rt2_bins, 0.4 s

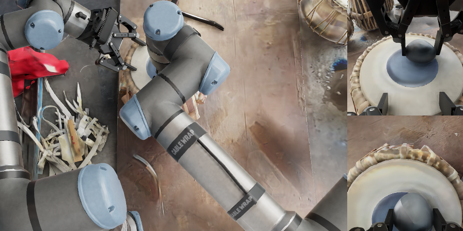R 487 124 311, 5 0 -100, -98 17 -5, 54. L 519 206 299, -10 -78 -62, -98 18 -6, 70. Camera 95 38 1368, 26 5 -97, 17 -98 0

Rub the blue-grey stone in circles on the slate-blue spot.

0 131 144 128 128 128 128 213 128 128 128 128 128 128 52
